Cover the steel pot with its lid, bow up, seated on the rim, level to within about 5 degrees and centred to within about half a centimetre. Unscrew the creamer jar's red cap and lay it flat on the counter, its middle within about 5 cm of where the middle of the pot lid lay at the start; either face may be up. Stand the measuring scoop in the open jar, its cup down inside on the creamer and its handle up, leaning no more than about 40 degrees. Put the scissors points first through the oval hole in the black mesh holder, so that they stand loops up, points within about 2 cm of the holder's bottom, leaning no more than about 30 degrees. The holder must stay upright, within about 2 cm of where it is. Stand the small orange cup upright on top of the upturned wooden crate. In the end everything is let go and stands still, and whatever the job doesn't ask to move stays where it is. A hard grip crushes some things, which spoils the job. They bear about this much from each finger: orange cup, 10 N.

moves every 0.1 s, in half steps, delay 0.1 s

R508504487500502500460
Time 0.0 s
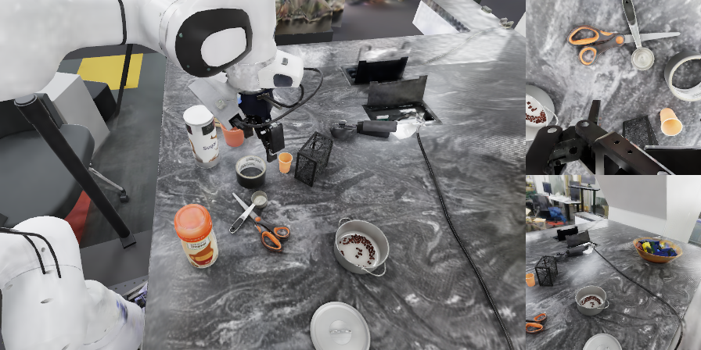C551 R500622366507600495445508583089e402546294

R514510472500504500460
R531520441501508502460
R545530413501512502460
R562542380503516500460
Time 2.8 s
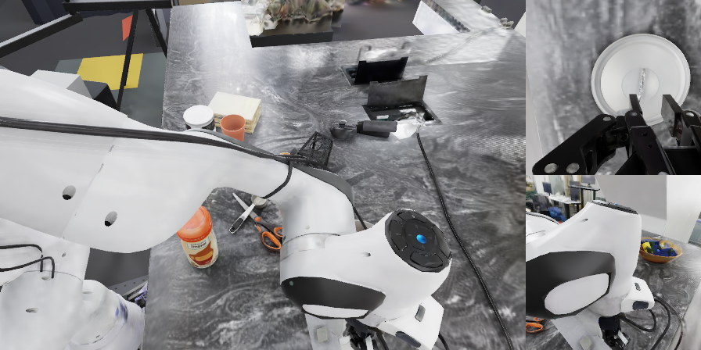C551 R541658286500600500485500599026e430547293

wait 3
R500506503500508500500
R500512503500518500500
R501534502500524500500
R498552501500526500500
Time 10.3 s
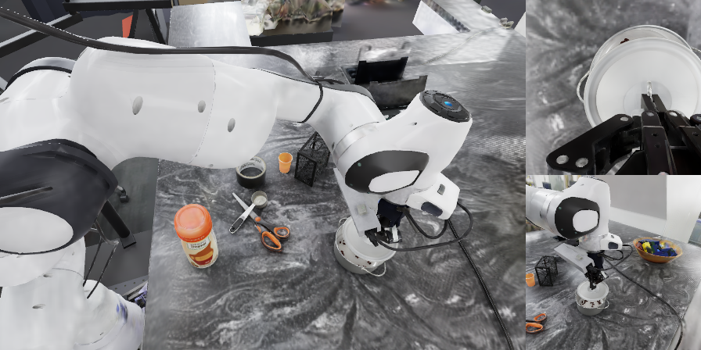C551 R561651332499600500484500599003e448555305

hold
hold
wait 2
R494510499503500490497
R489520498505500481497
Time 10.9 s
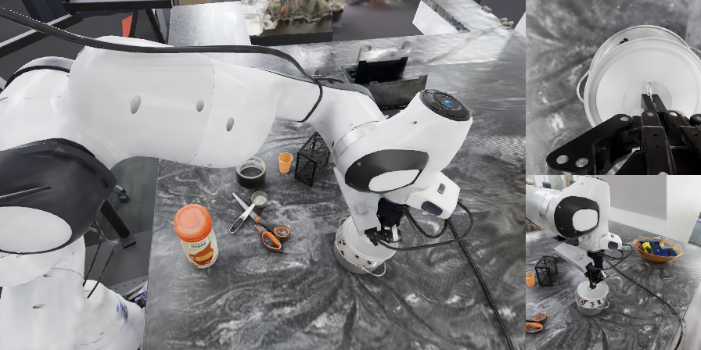C551 R561651332499600500484500599003e447554305

R487526500506500478497
R483528498507500480497
R486522498504500485497
R489516498504500489497
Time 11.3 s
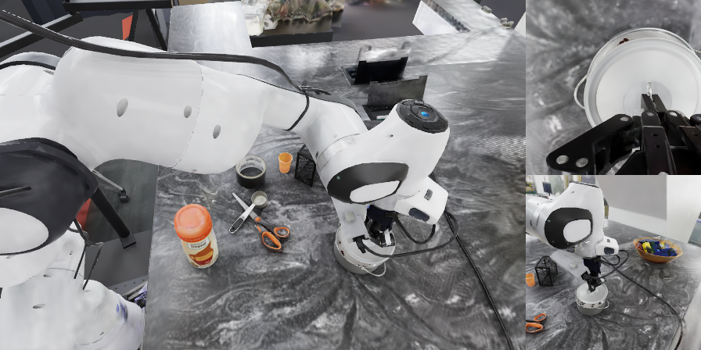C551 R559655331507600502484499599003e444553304

R494510499502500493497
R497506500
R500504500500500497497
R501504502500500500497
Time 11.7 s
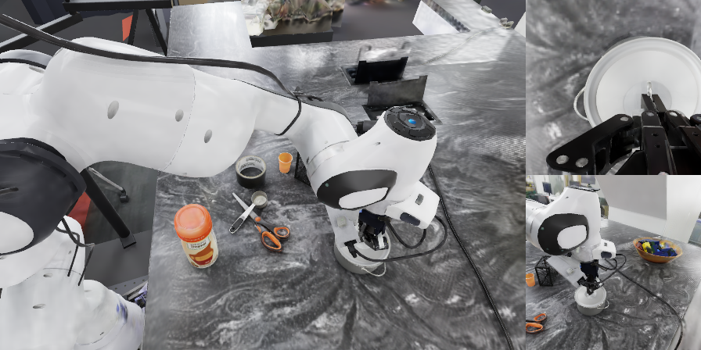C551 R557656331508600503485499599003e442552303

R501504502
R500506500500500503497
R500506500498500504497
R498508501498500507497
R500510500498500507497
R501512502497500510497
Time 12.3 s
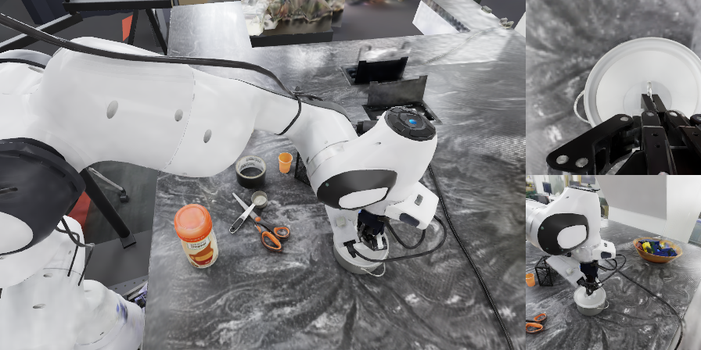C551 R557656331506600502485499599003e442552303

R506514501497500510497
R510516503497500510497
R515514504498500507497
R515512504
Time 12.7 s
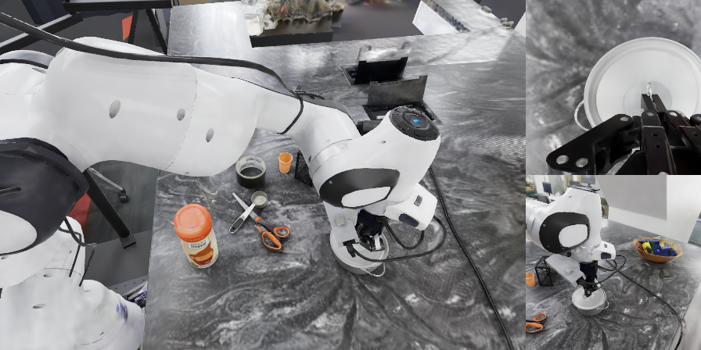C551 R554657330502600501485499599003e443552303

R515512504
R515512504
R515512504
R515512504
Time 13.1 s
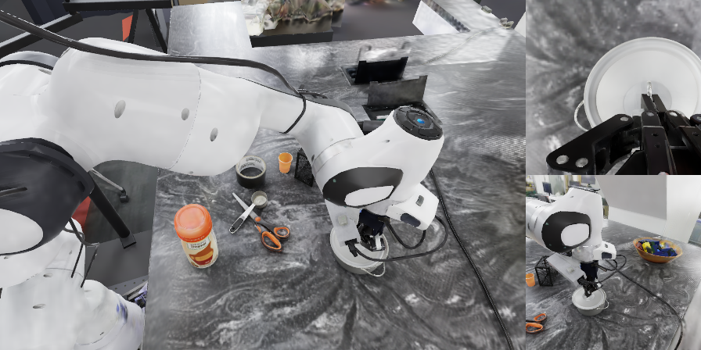C551 R555657331501600501485499599003e444553304

R512512503
R508510501
R503510500
R500510500
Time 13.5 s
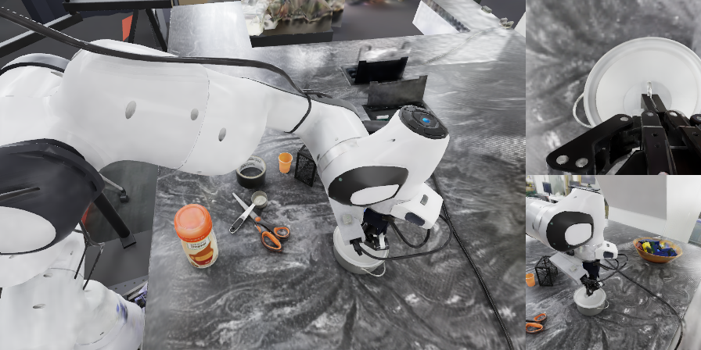C551 R557657331501600501485499599003e445553304

R497508500
R496508498
R494508499
R494508499
R497504500
R503500500
hold
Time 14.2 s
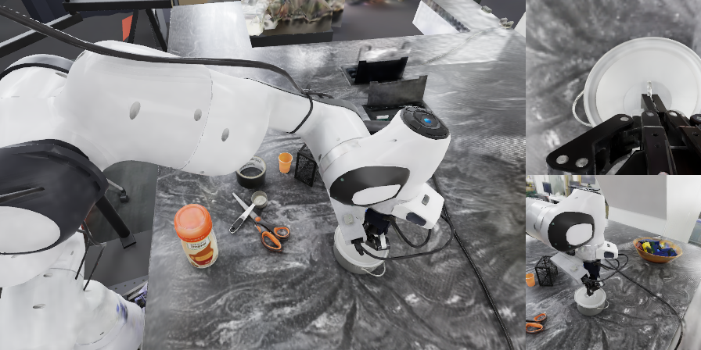C551 R557658331500600501485499599003e446554304

R504498502
R503496500500500497497
R500496500
R500498500501500494497
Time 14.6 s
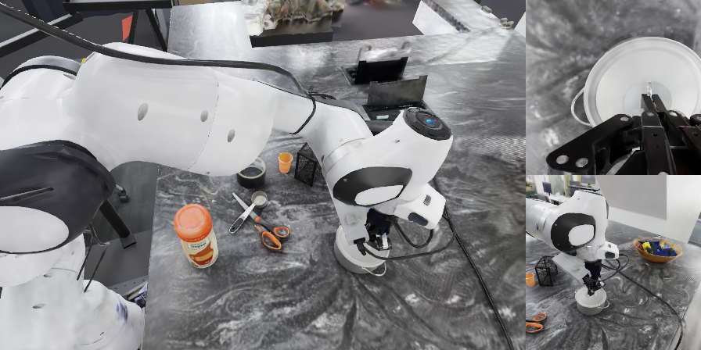C551 R558658331500600500485500599003e447554305

R500500500502500493497
R497502500503500490497
R494504499503500490497
R492502499503500490497
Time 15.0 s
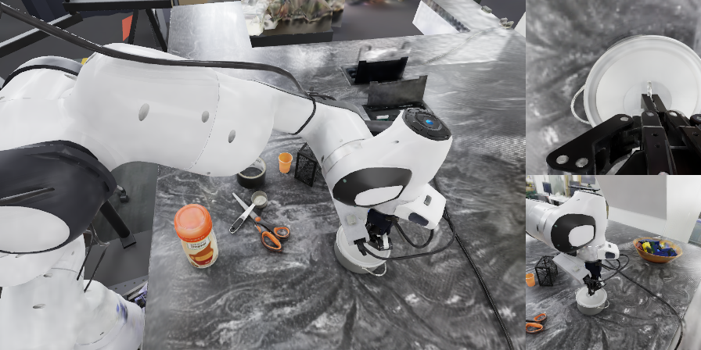C551 R559659332502600501485499599003e447554305

R489502498502500493497
R486500498
R486500498
R486500498
R486500498
R486500498
R486500498
R486500498501500494519
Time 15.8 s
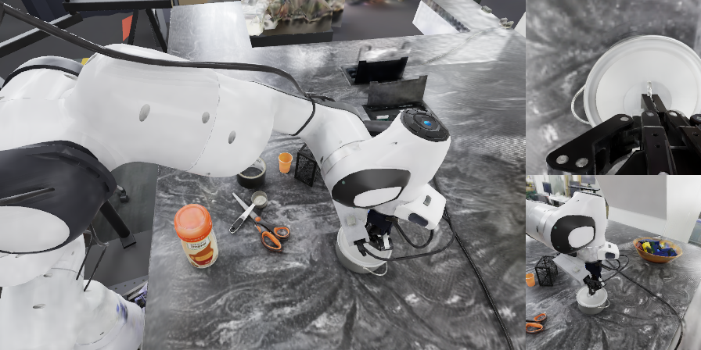C551 R560659332503600501485499599003e447554305

R486500498501500494519
R486500498501500494517
R485496496502500496508
R485496494
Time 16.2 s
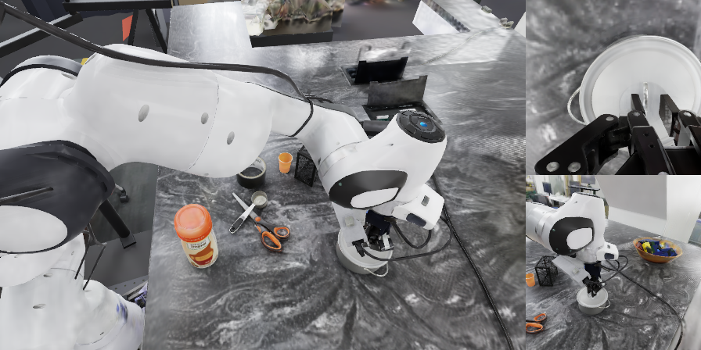C551 R560659332504600501484499599022e447554305

R486496495
R492496496
R498496497
R502496499
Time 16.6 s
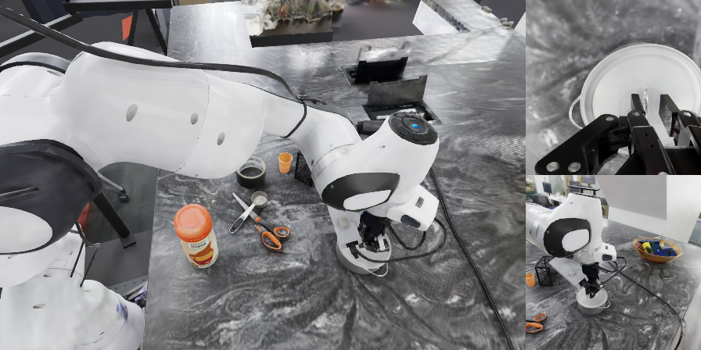C551 R558659331505600502485499599022e445553304

R504496499
R506496501
R506480501
R507466502
R492436503
R480412503
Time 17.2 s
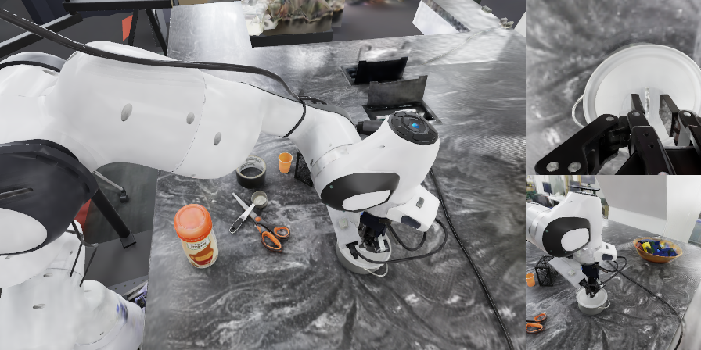C551 R558658331506600502485499599022e443552303

R431400502498504504500
R390398501498506504500
R350408498496508505500
R324418493495508504500
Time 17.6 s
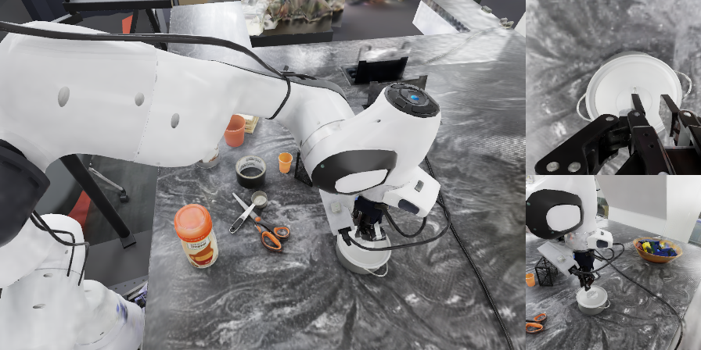C551 R550645332505600503487497599022e434549301

R310428488495510504540
R305434485494510502540
R304440483494510502540
R305444482494510502540
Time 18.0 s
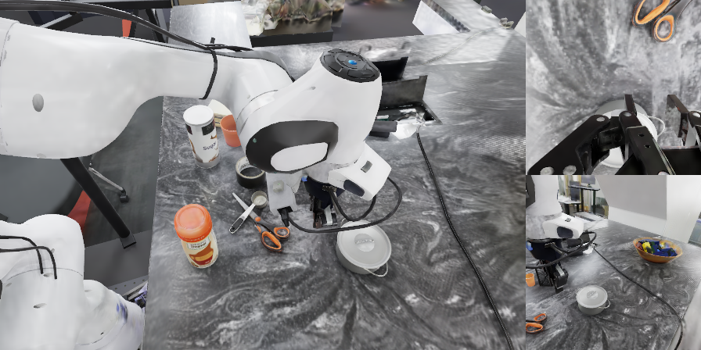C551 R529635332503600503491497600034e414545295

R308448482494510502540
R310450481496510501536
R311454485496512501527
R310458488497512500518
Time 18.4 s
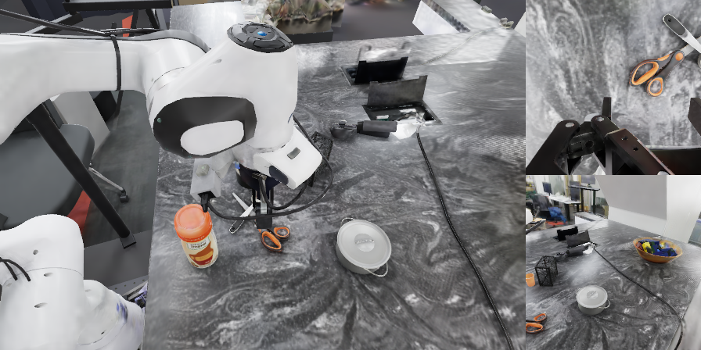C551 R501628331501600501496499600071e389548287

R326470492500510500508
R342480494502510499500
R382496494502508499500
R416510496
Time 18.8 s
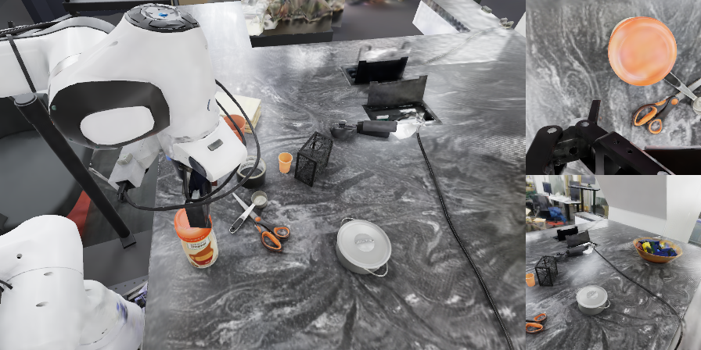C551 R476623330500600499501501600089e368559279

R452510496
R473504501
R485496504
R492490506
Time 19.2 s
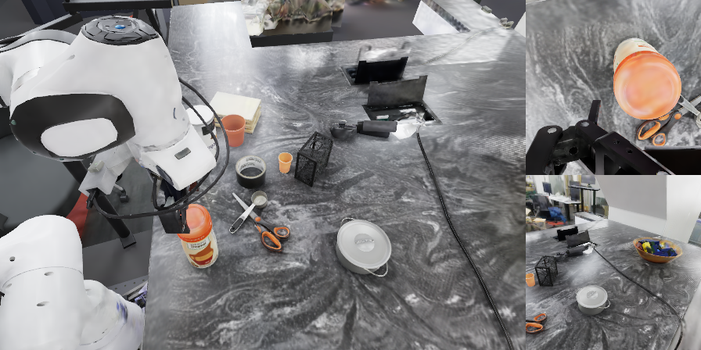C551 R466625328502600500504500600089e358567275

R493488508
R493488508
R495488506
R496488505
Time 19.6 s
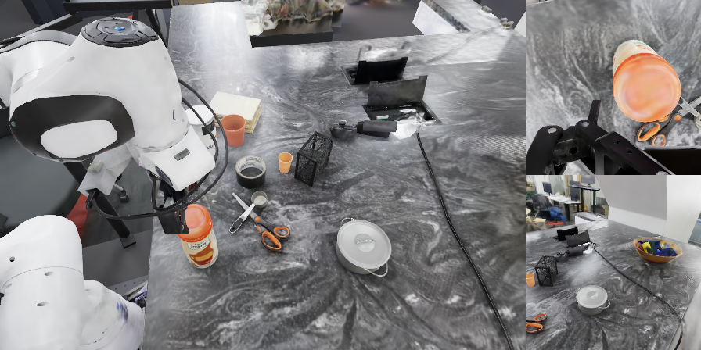C551 R466626328501600500504500600089e358567275

R498488504
R500490503
R501496502
hold
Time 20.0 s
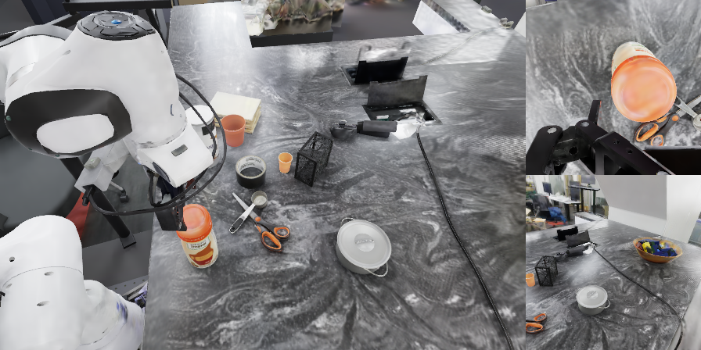C551 R465624329501600500504500600089e358567275

hold
hold
hold
hold
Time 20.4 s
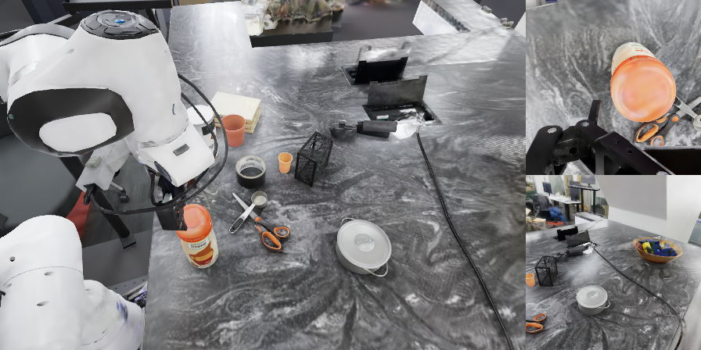C551 R465624329500600500504500600089e359567275

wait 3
R502514499
R502528499
R503544500
R503556500
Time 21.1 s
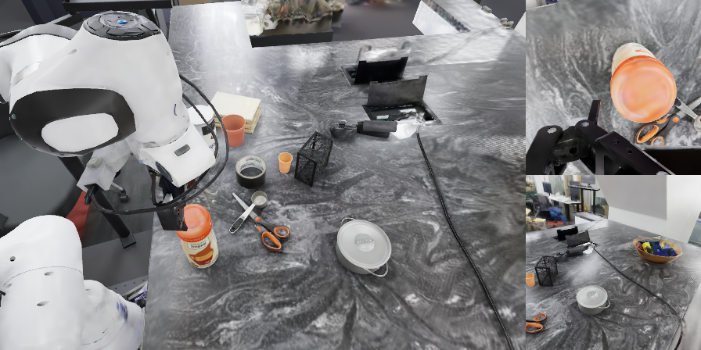C551 R465625329499600500504500600089e359567275

R506558501
R506556501
R505546504
R505538504
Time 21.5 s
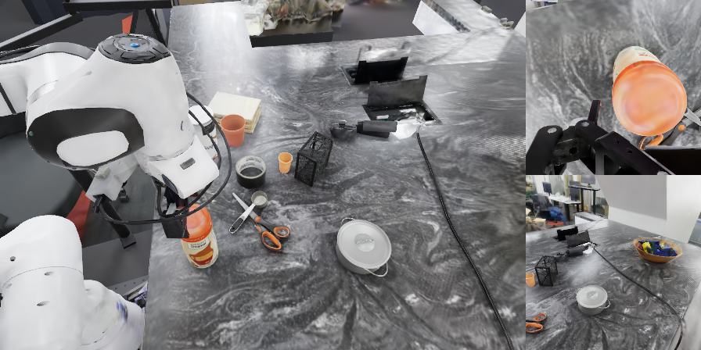C551 R465630329498600499504501600089e359566275

R505528504
R505520504
R505516504
R505514504
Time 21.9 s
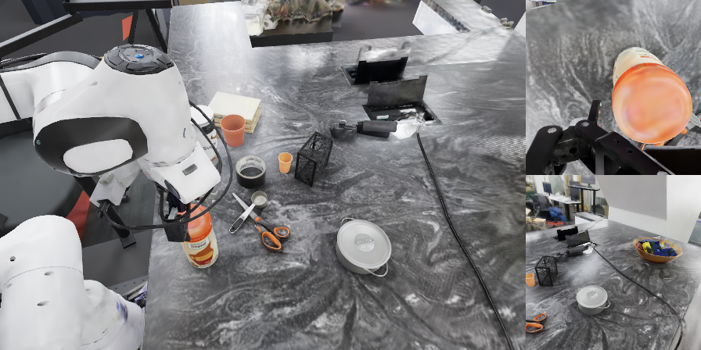C551 R465633329498600499504501600089e360566275

R502512503
R501508502
hold
hold
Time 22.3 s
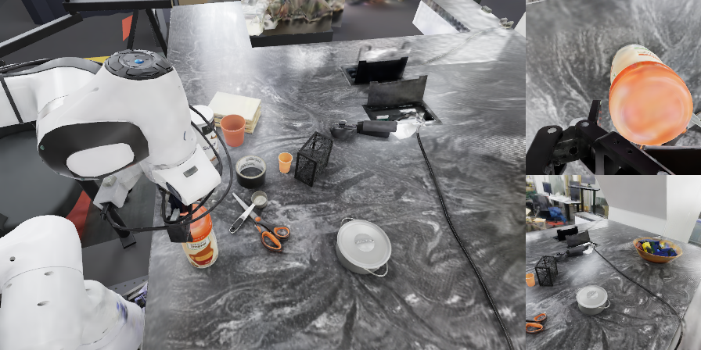C551 R466635329500600500504500600089e359567275

hold
hold
hold
hold
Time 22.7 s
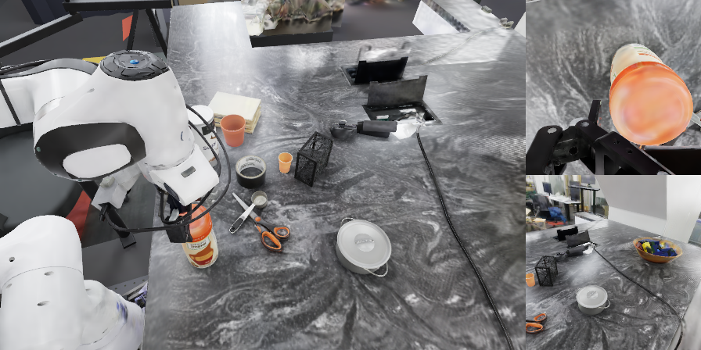C551 R466635329501600500504500600089e358568274

hold
R500500500498500501460
R499500498498500501460
R495506496498500501460
